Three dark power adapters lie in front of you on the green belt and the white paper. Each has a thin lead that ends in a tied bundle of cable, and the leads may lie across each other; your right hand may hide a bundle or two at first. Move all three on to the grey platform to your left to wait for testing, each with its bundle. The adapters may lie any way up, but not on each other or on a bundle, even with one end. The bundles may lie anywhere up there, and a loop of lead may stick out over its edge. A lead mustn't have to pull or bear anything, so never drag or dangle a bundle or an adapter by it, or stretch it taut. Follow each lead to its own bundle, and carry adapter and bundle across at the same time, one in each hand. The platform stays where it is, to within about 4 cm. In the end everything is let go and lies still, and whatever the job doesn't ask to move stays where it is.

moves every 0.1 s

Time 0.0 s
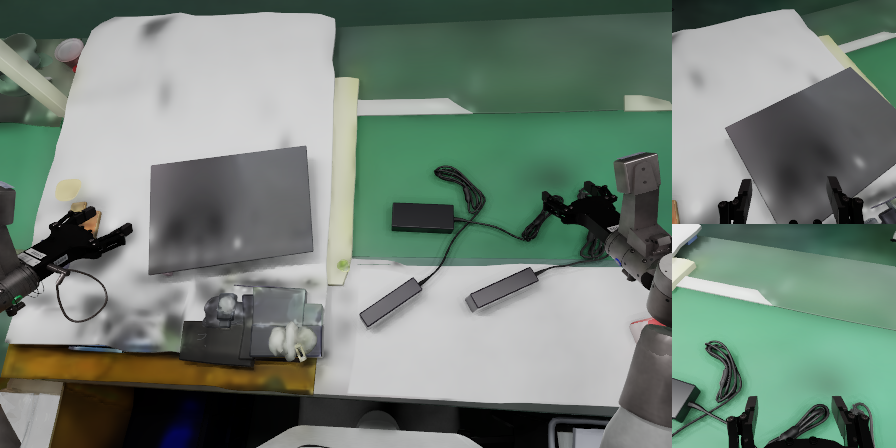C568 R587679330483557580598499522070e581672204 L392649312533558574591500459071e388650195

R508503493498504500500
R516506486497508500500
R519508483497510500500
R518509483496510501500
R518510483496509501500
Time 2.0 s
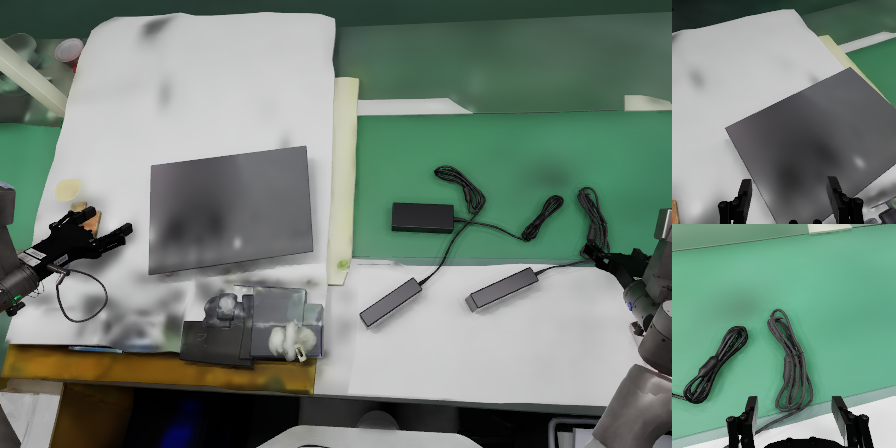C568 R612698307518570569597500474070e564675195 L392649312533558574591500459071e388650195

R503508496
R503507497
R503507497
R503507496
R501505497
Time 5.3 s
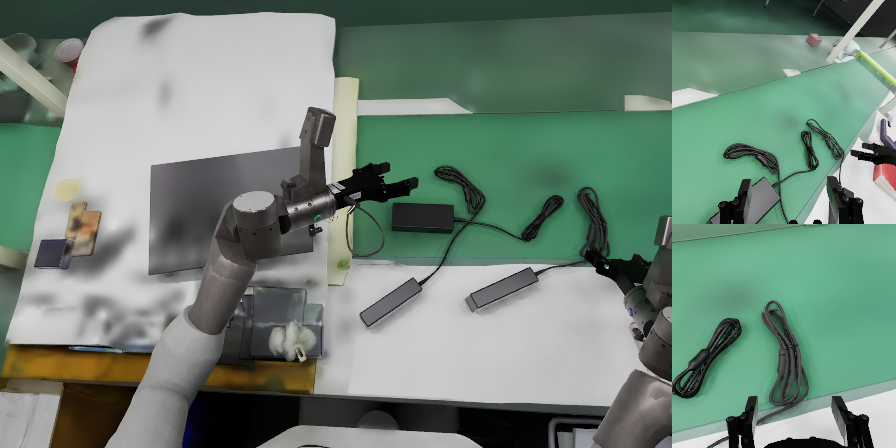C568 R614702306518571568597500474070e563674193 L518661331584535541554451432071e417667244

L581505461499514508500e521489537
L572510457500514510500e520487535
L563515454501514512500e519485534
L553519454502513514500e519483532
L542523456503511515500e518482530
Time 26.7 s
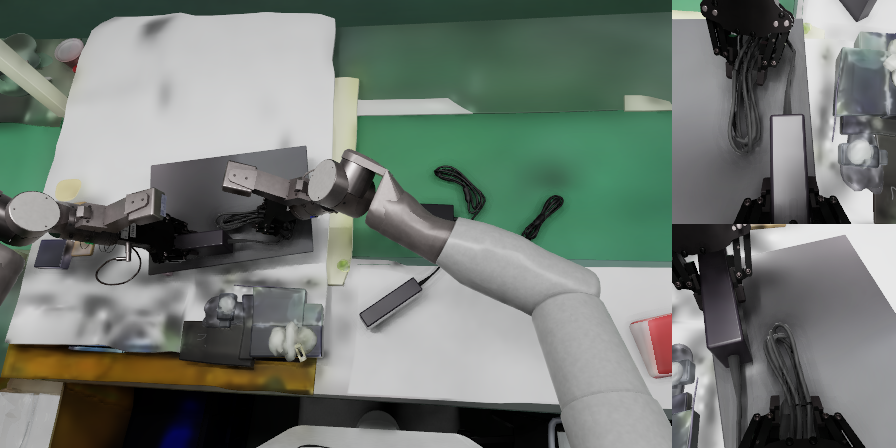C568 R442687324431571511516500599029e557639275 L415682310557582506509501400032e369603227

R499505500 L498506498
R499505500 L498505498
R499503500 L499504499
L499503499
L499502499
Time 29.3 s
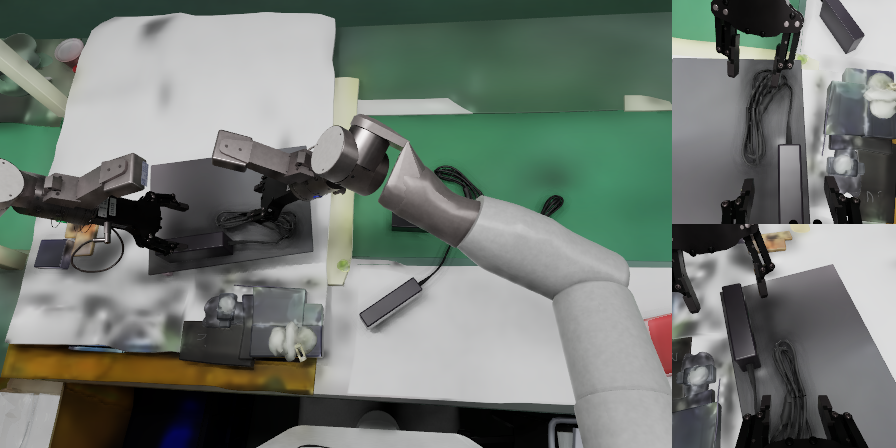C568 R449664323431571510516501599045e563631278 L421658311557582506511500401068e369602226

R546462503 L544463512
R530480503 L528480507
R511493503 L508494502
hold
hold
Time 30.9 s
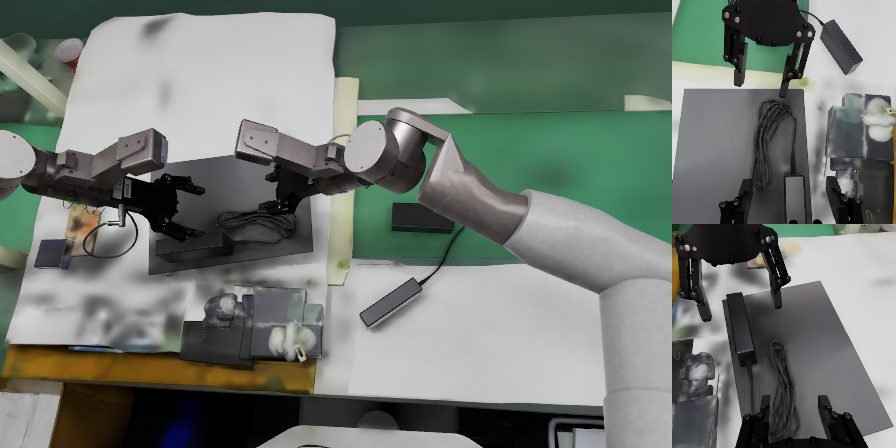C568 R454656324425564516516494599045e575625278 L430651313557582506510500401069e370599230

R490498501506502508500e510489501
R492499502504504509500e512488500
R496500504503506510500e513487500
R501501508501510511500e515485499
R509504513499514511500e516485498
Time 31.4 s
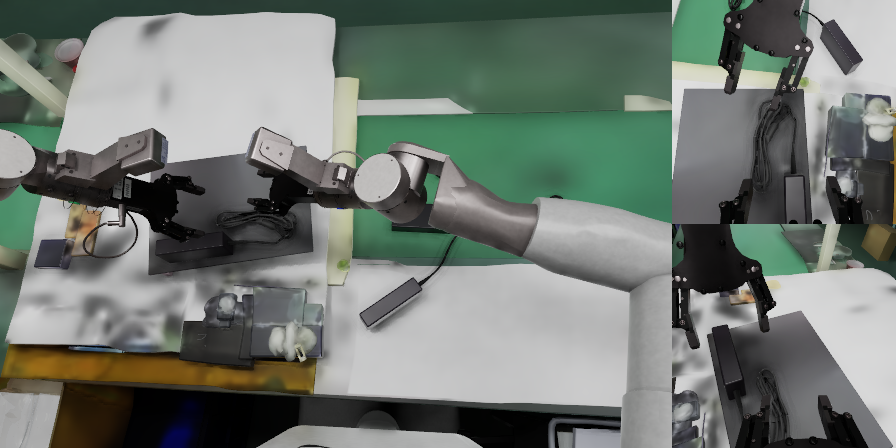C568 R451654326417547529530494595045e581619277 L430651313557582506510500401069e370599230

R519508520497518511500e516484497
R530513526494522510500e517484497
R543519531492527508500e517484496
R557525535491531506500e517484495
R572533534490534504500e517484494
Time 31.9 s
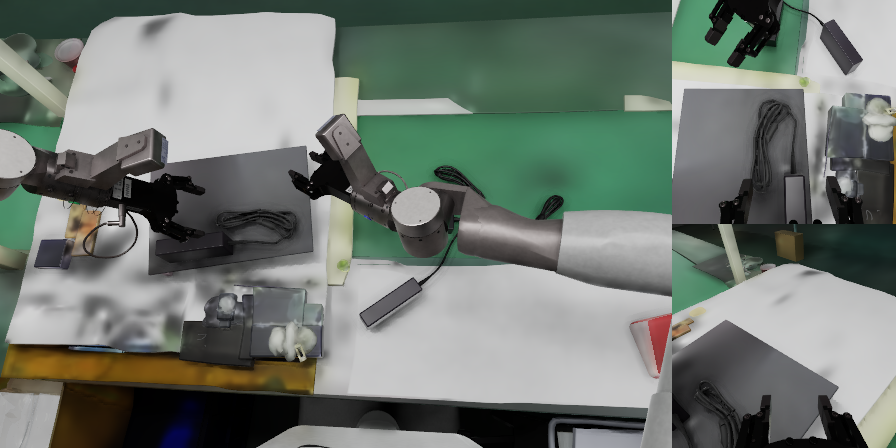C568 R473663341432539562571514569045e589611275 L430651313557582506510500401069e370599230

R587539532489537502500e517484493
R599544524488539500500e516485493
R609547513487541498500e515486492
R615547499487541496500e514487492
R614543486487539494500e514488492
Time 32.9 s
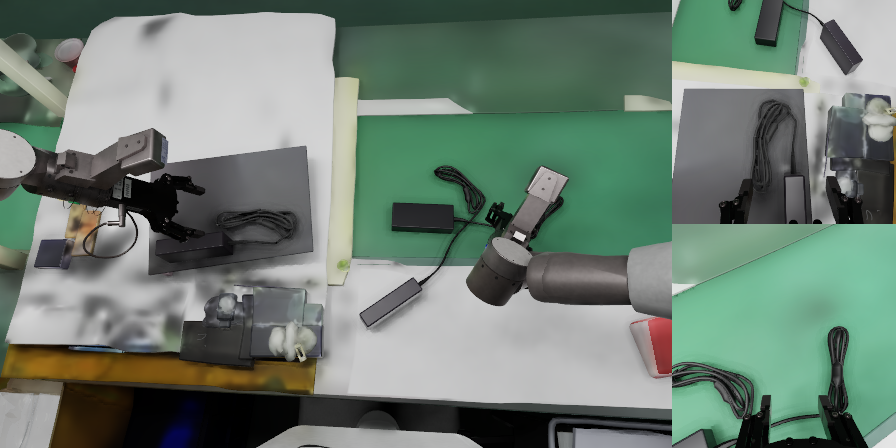C568 R573700326538570560582505442045e601601267 L430651313557582506510500401069e370599230

R540508470495516496500e504496497
R523503483497509497500e502498498
R509501493499503499500e501499499
R502499499
hold
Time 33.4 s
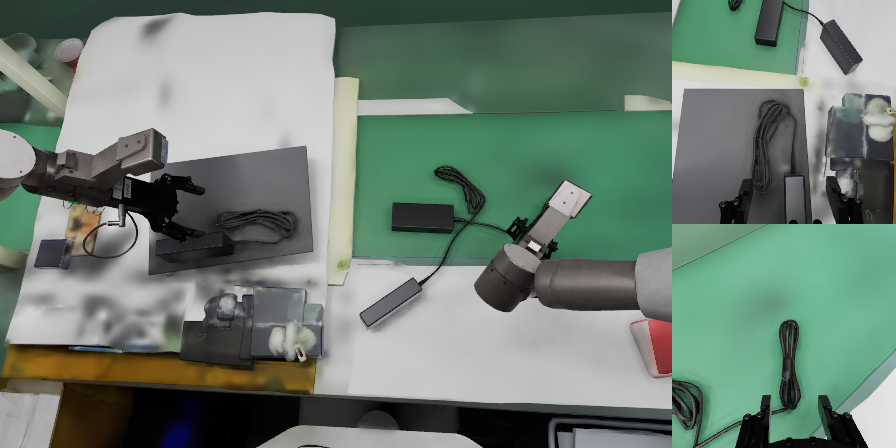C568 R581702319547571553575500433045e602600267 L430651313557582506510500401069e370599231

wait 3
L500501502500501501500e501499503
L499503507501501504500e502496509
L500505514501502507500e504494516
L502508521502503510500e507492526
L507511528503505512500e511493534
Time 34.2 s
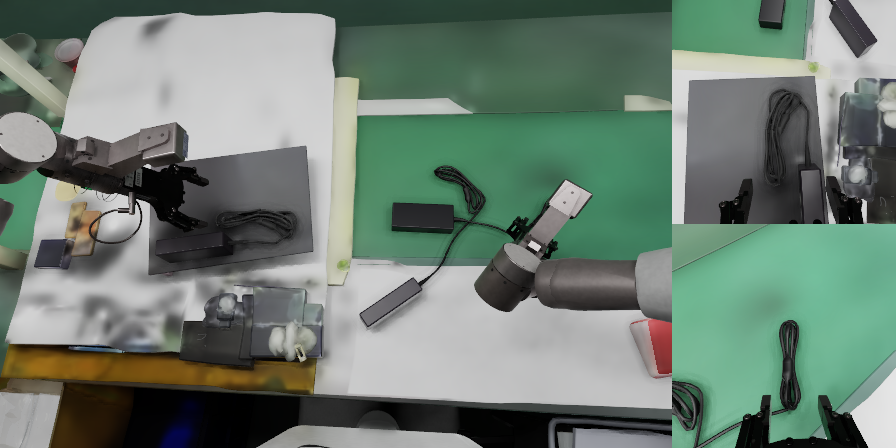C568 R581702319547571553575500433045e602600267 L430654320547588506506504400069e373597238

L515514533503507513500e515497542
L527517537503508511500e520504548
L540522537504509509500e525512551
L552527536504509506500e530521551
L566532532503510502500e536531551
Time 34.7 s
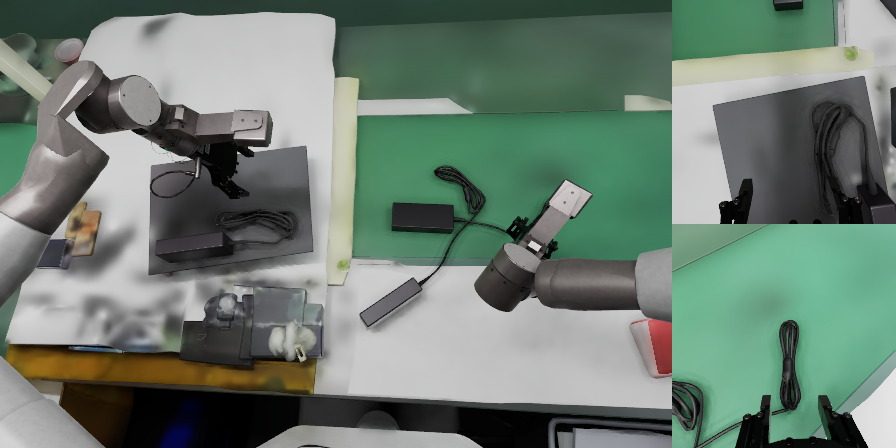C568 R581702319547571553575500433045e602600267 L448664338531595508490512401069e385602261

L576536525502509499500e540541546
L583540516500507495500e544550538
L586542507498505491500e546556529
L584542499496502489500e547558518
L579541492495500488500e546557509
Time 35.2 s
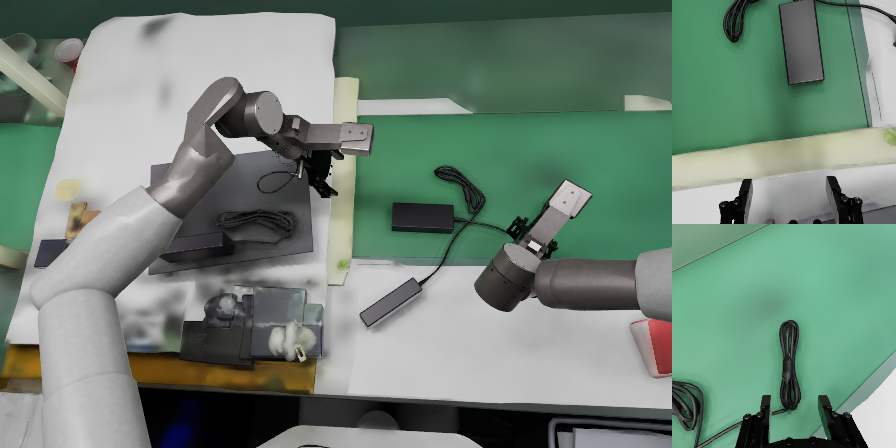C568 R581702319547571553575500433045e602600267 L488684344541591505482513402069e408626276

L572539486493498487500e544554500
L562536482492496488500e541549493
L552532482491495490500e536542490
L541526482492496491500e530533489
L529520486494496493500e522524489
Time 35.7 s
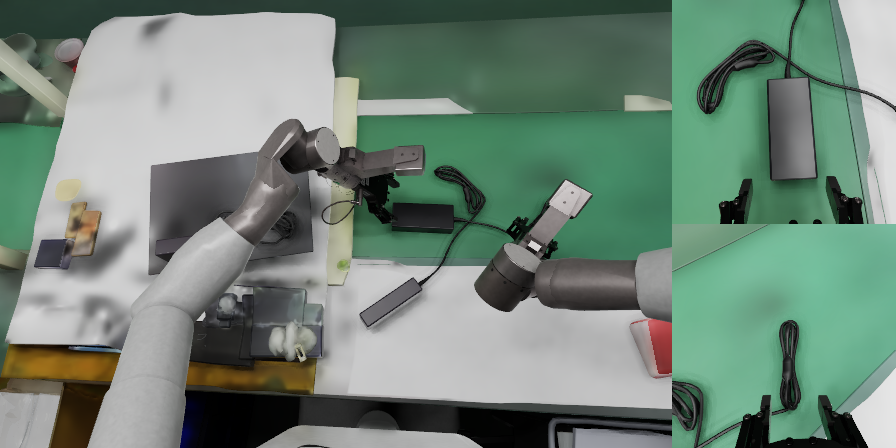C568 R581702319547571553574500433045e602600267 L514700335555583496489503401069e425647273

L517512492496497496500e513514493
L507504497e506505498
hold
hold
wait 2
R502504503 L503503501
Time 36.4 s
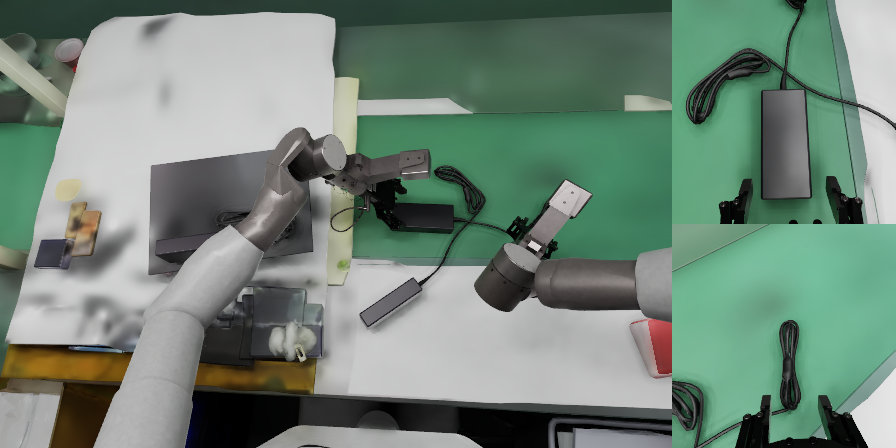C568 R581702319547571553574500433045e603600266 L517702333557582495491500400069e428650272

R505508507 L507507501
R506511508 L509509500
R507511508e511520492 L509509499e503493506
R506511508e513523490 L509510499e502492507
R509513505 L505511502
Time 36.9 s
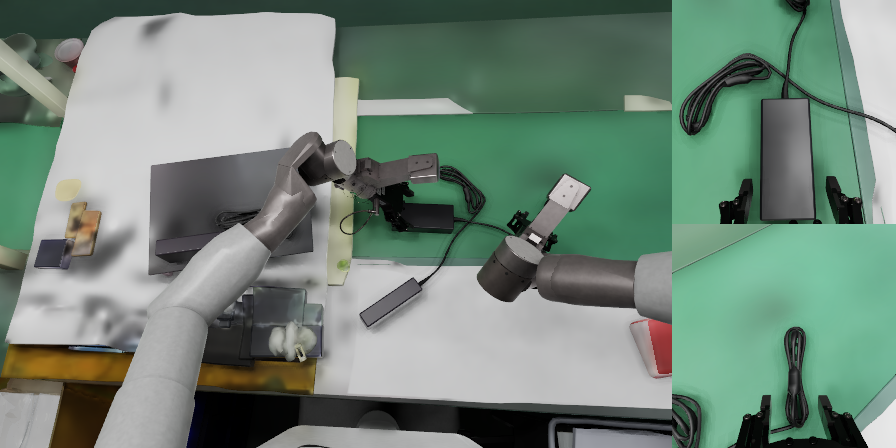C568 R583706324547571553575500434045e605606264 L521707333558582495492500400069e430649273

R508512506 L506510501
R508511507 L508508499
R505507504e506513493 L504506499
R505507503e507514493 L504507499e502495504
R507509502 L505507500e502494505
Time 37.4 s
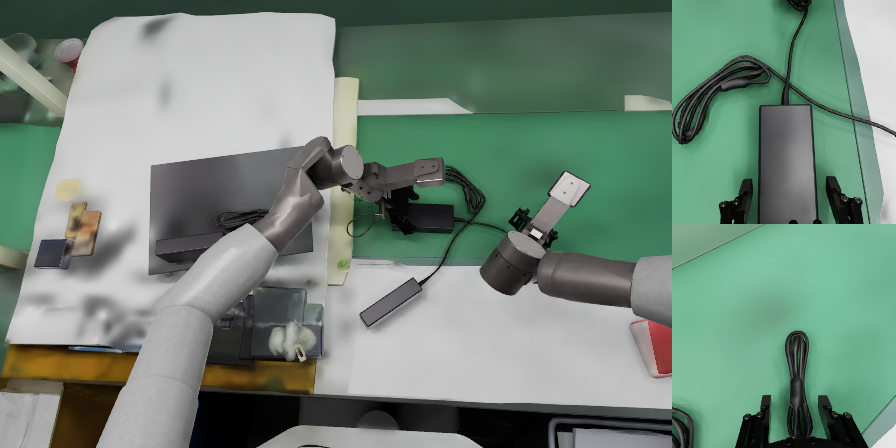C568 R586710327547571553575500434045e606611263 L524710333558581495492500400069e433648273

R507508503 L502507501
R505507504 L503505500
R505507503 L505505500
R504507503 L505505500
R503506503 L503505499
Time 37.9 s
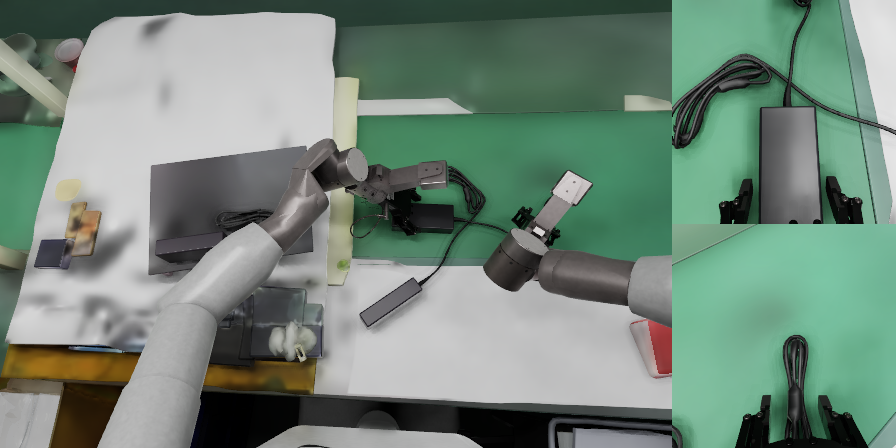C568 R588713329547571553574500433045e606613263 L526713333558582495492500400069e434648274

R503505502e503508496 L503505499
R502505502e503508496 L503505499e502495504
R505506500 L503504499e502494504
R505505501 L500504501
R504504502 L500503501
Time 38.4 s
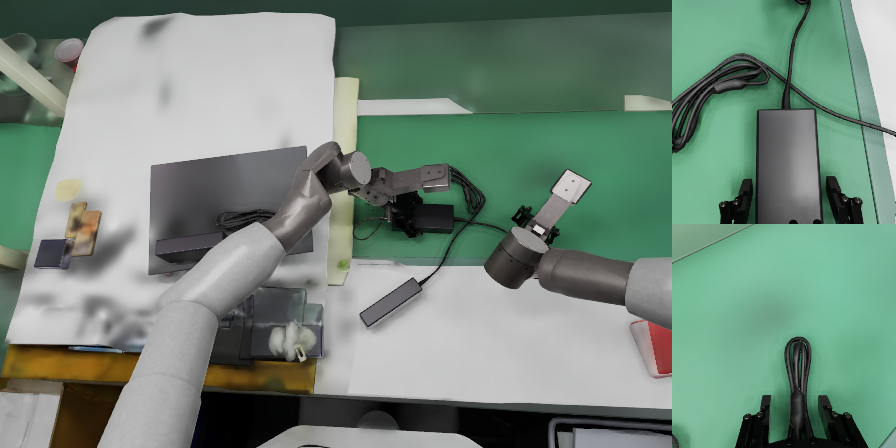C568 R589714330547571553575500433045e607615262 L527715333557582495492500400069e435647275

R504504502 L502503500
R503505502 L503503500
R502505501 L503503500
R502505501 L503503499
R502504502 L503504499
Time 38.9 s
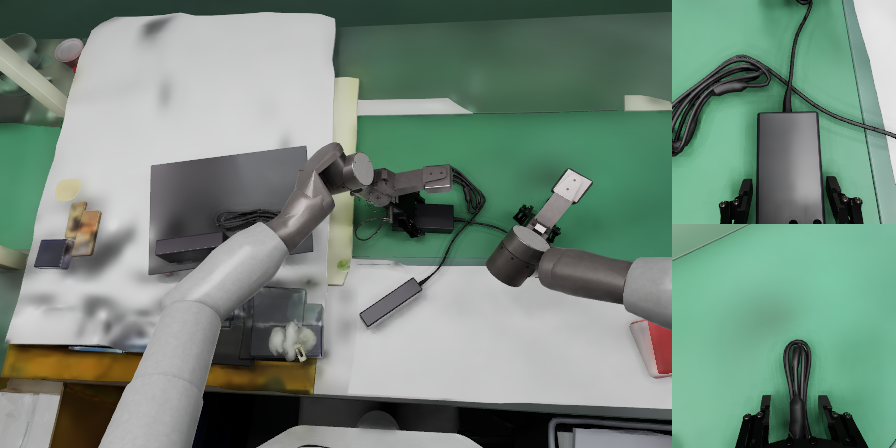C568 R590716331547571553574500433045e606616262 L528716333558582495492500400069e436647275

R502504502 L502504499
R502504502 L502504499
R502504501 L502503500e502496503
R501503500500499500460 L502502500500501500460e502495503
R500502499500499500460 L499500501501501501460
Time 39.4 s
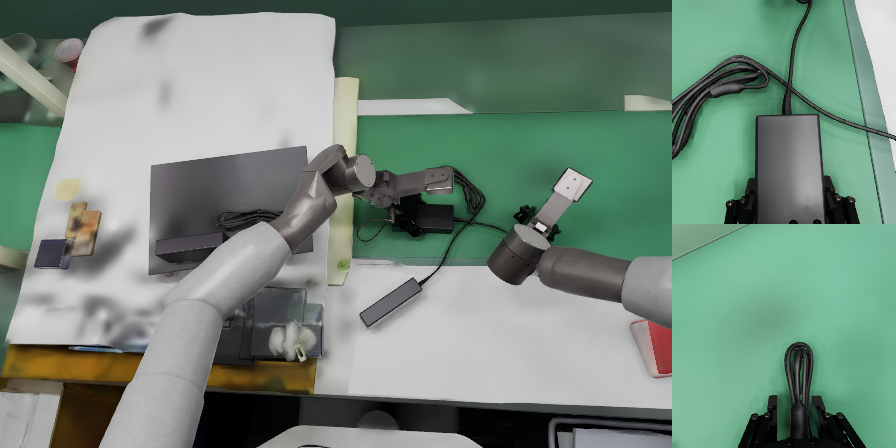C568 R591717332547571553575501433026e606617262 L529718333558582495491500400059e437646275

R501501499499500500468 L500500500500501501460
R501502499499500500481 L500500500500501500460
R501502499500500500481 L500500500500501500460
R501501499500500500481
R501501499
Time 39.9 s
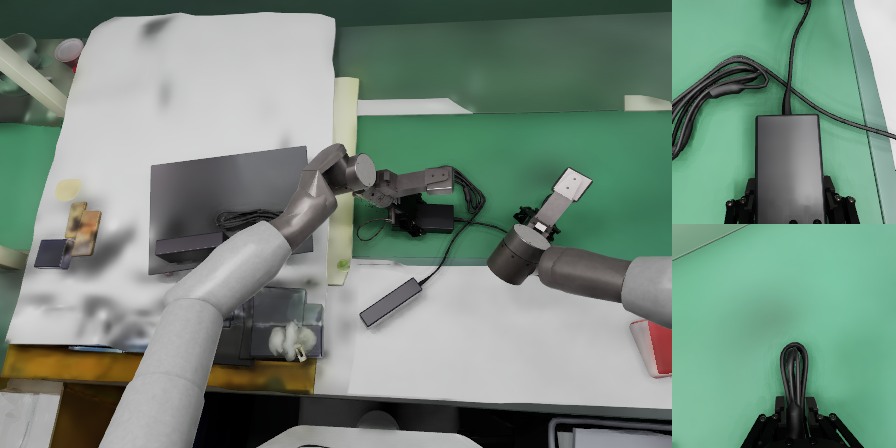C568 R591717332547571553575501433019e606616262 L529718333557582495491500400059e437646276

R501501499
R501501499
R501501499
R501501499
R501501499
R501501499
R501501499
R499493499 L501492499
R498485500 L502484499
R495472503 L505470501
R493463504 L507460501
R494473505 L506471502
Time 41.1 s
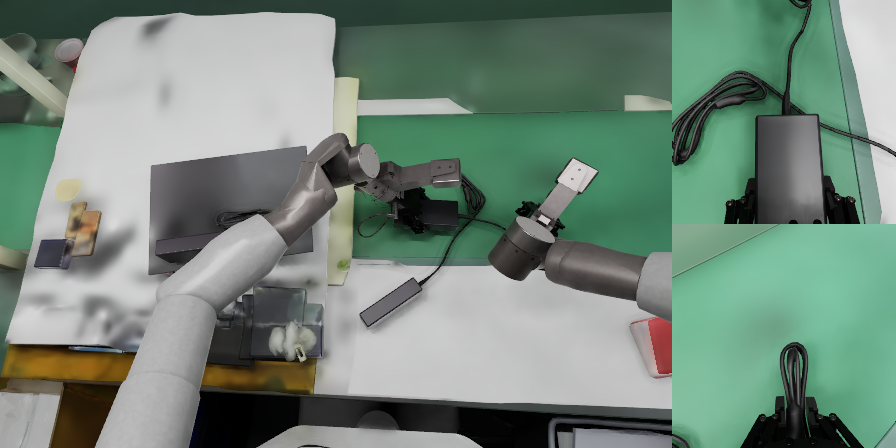C568 R589707332547571552575500434019e608612261 L530708332556582494490499400059e435644277

R498489504 L504487502
R500498501 L500497502
L501497502
L501497502
L501497502
L501497501
L501498501
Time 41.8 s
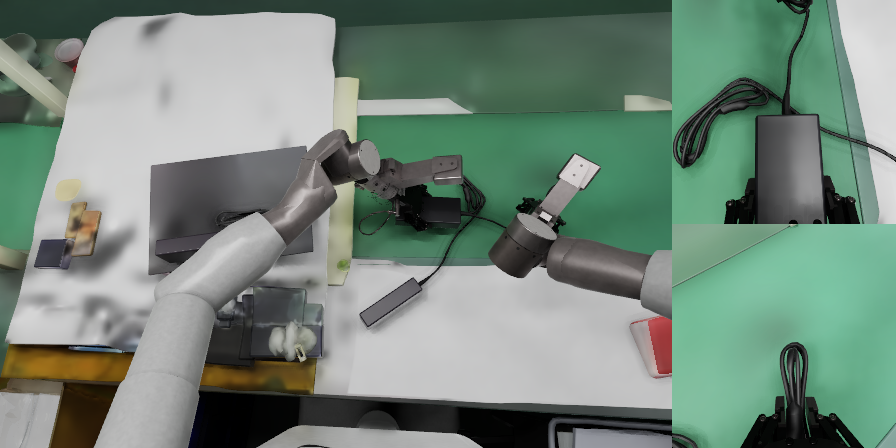C568 R589706332547571553575500434019e608610261 L531706332557582494490500400059e434643277

hold
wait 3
R491487501500497500490 L492487500500499500490
R482474501500494500490 L484474500500498500490
R469465503501489500490 L474465501501497500490
R462463503501487500490 L468464500501497500490
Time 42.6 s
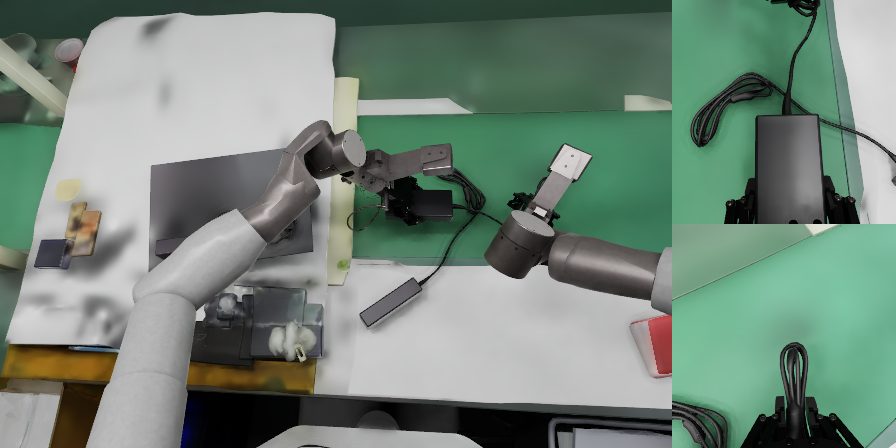C568 R580696333541571557581500442019e609606261 L523696332557582496494500400059e426640277

R455465503501485500490 L462466499500496500490
R450467504501484500490 L459468500500495500490
R448467503501483500490e488476509 L458469500501496500490
R449467503501483500490e487475509 L458469500501496500490e462479491
R450466503501483500490 L458468499500495500490e463476490
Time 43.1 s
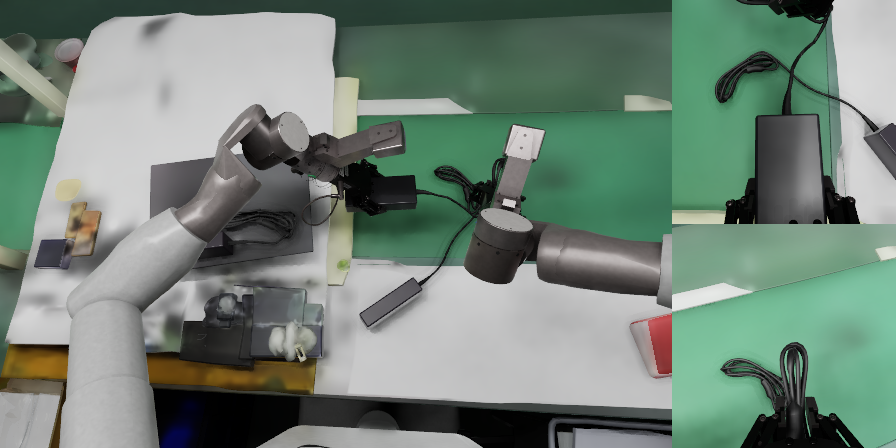C568 R556680334523571566595499467019e604596264 L503679332558581500502499400059e408634274

R449468503500483501490 L456470501501495501490
R448468503501483501490 L457471500501496501490
R449467503501484500490 L457469500501496501490
R449467502501484500490 L458468500500495500490
R448466504501483501490 L458468500500495500490e472472483
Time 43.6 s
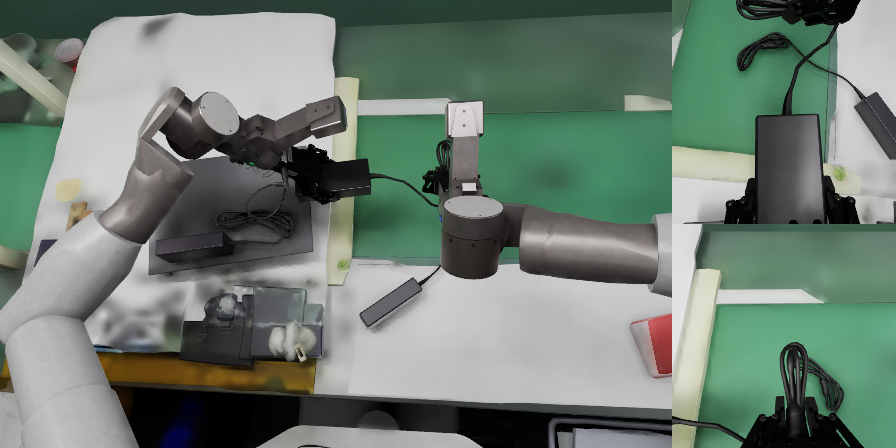C568 R530665336502572570600500497019e598588267 L482664332558581505509499400059e393624267

R449467504501483501490 L457469500501495500490e473469482
R449467504502484500490 L455470502501495502490
R449467503501484500490 L456470500500495501490
R448467503501484500490 L458470500500495500490
R459471504501488501490e487501507 L465475500501495500490
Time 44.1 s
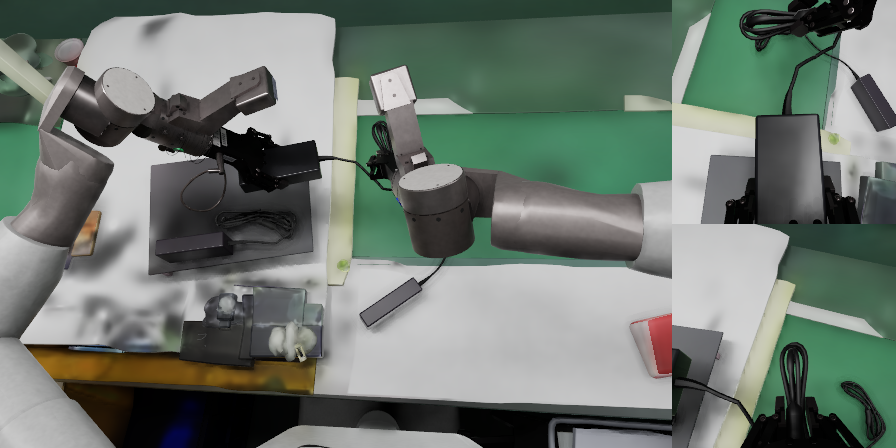C568 R505649337482571568597499526019e590581271 L462649333557582510517500401059e383613259

R467478503501490501490e491508507 L473480501501496500490e489479486
R477492502500493501490 L481490500e491480489
R481500501500495501490 L482499502500497502490
R485503501500496500490 L485504500
R486502501500496500490e496515506 L487503499
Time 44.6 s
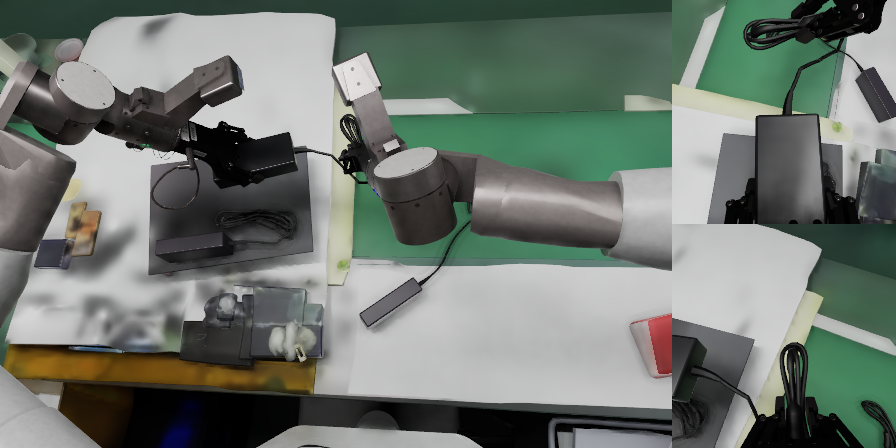C568 R494645338474571566593500537019e587584273 L453645333556582512520501402059e379608254

R486503501500495500490e497518507 L487504499500499500490
R485506500499495501490 L487506500500498500490e495492491
R485506500499496500490 L486506500e495490491
R487504501500496500490 L486505500499498501490
R486504501500496500490e494513505 L487505500
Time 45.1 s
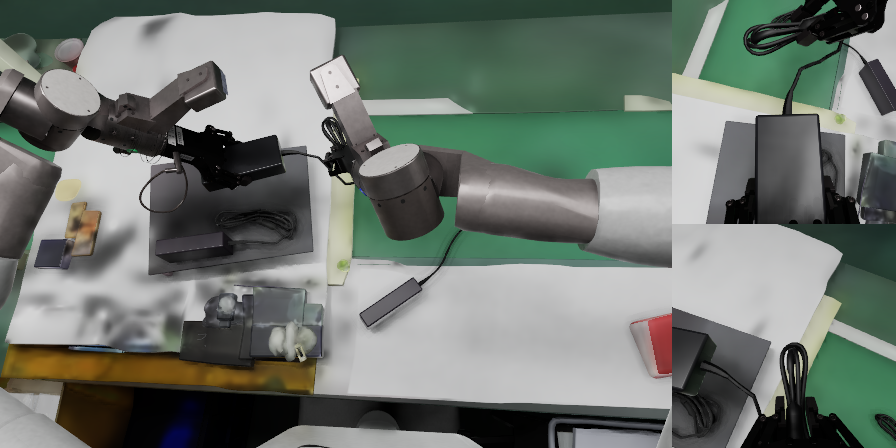C568 R487647339469571564590499544019e584588276 L448647333556582513522501402059e377605250

R486506501500496500490e494515505 L487506499499498500490
R484507499499496501490 L486507499
R487506500499496501490 L488507499499498500490
R487505501500496500490 L488507499e497494493
R486506501500496500490 L487507499e497493493
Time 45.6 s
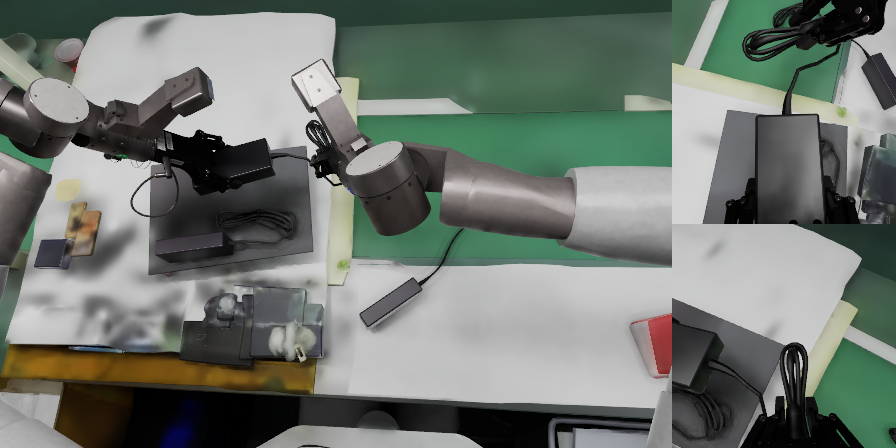C568 R481649339464571561586500551019e581592278 L443650333556581514524500403059e375605248

R485507500500495500490 L485507500500498501490
R488507500500496500490e494509503 L487506500
R488507500499496500490e493509503 L488506499500498500490
R486508500499496500490 L488508499
R486507501500496500490 L487509499499498500490
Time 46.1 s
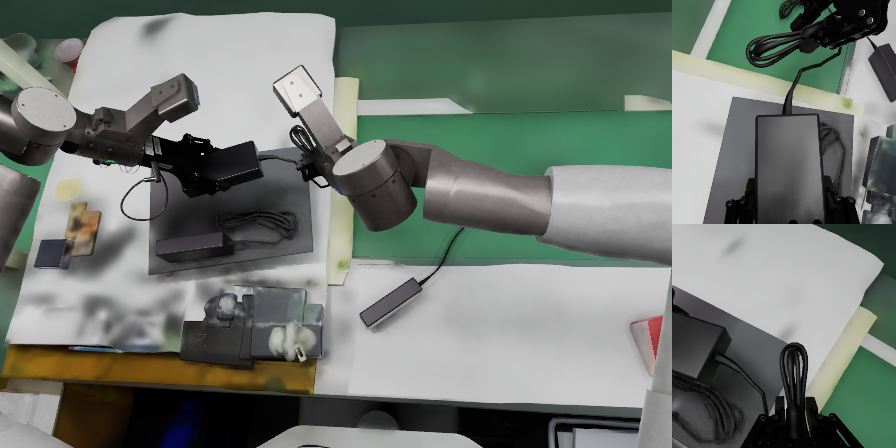C568 R474652339460571558582500557019e577595280 L437652333556581516526501403059e374604245

R487507500500496500490 L488508499
R488508500500496500490 L487509499499498501490
R487509500500496500490 L487509499e498495495
R487509500499496500490 L487510499499498500490e498495495
R489508500499496500490 L487507500
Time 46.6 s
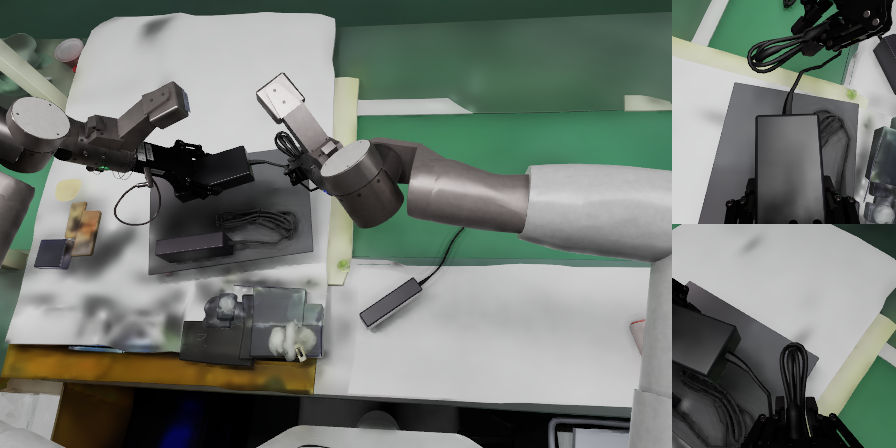C568 R468655339455571555577500563019e573596281 L432655333555582517528500404059e373603243

R489508501500496500490 L487507500
R488509501500496500490 L488508500500498500490
R487510500500496500490 L487510499
R489509500500497499490 L489510498
R489509499500497499490 L489510498499498500490
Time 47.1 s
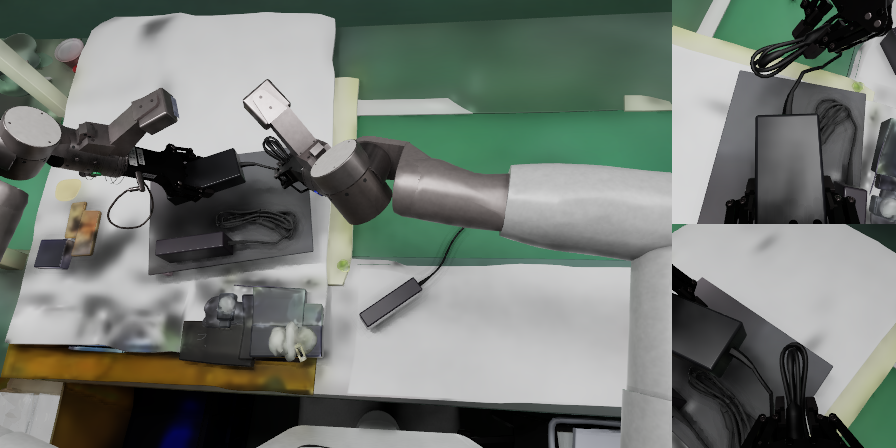C568 R462658340452571552573500568019e569598282 L427658334555581518530501405059e373604241

R487509500500496500490 L488510499
R487511500499496500490 L487511499
R490510500499497500490 L488510499499498500490
R490509500500497500490 L488511498
R489510500500496500490 L488511499
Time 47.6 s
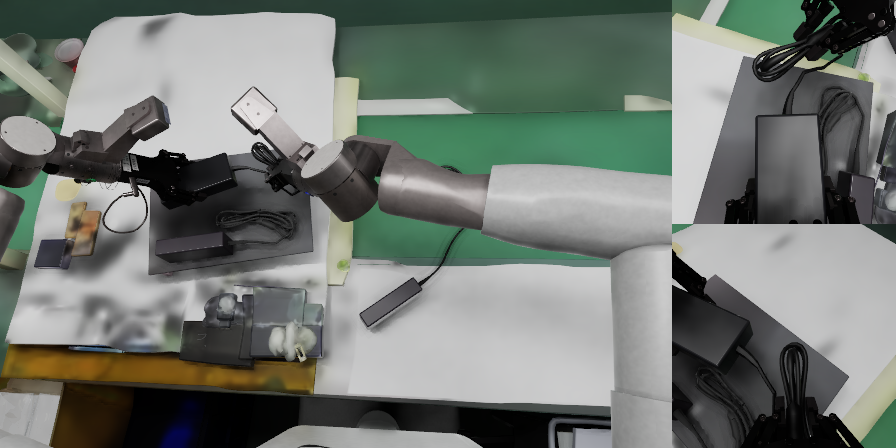C568 R456662340448571548568500573019e565599283 L422662334555581519532501405059e372605240

R488511500500496500490 L488512499499498501490
R490510501500497500490 L489511498e499496497
R490511500 L489511498e499496498
R489512500500498500490 L488511499
R488513499 L488512500
